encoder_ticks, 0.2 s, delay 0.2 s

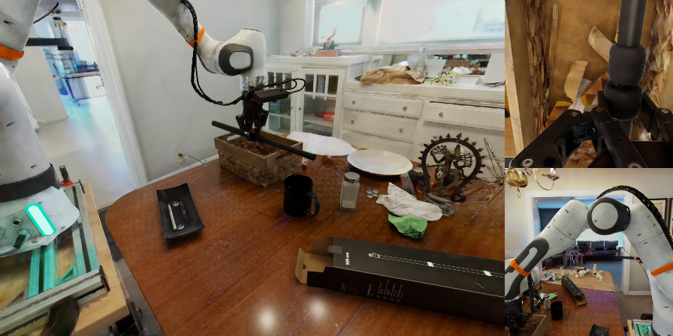R joints 8 32 -6 -105 8 136 -99, 640 24 138, -3 2 -100, -100 -8 3, 35. Camera 134 -689 454, 51 73 -46, 80 -59 -6
2134,2414,1976,858,2134,3597,924,35

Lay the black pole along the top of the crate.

2146,2437,1970,878,2122,3612,946,0
